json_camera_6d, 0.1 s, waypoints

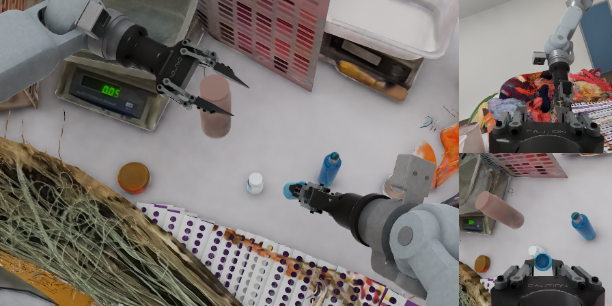R 111 60 899, -41 -14 90, 85 31 43, 28. L 8 -80 847, 86 46 -22, -48 88 -5, 47. Camera 952, 0 -43 -90
{"right": {"position": [0.111, 0.060, 0.899], "rotation": [0.343, -0.939, 0.005, 0.847, 0.312, 0.430], "gripper": 0.028}, "left": {"position": [0.008, -0.080, 0.847], "rotation": [-0.169, -0.144, -0.975, -0.479, 0.877, -0.047], "gripper": 0.047}}

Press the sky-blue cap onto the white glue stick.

{"right": {"position": [0.100, 0.027, 0.880], "rotation": [0.452, -0.891, -0.041, 0.691, 0.321, 0.648], "gripper": 0.015}, "left": {"position": [0.008, -0.080, 0.847], "rotation": [-0.169, -0.144, -0.975, -0.479, 0.876, -0.047], "gripper": 0.048}}
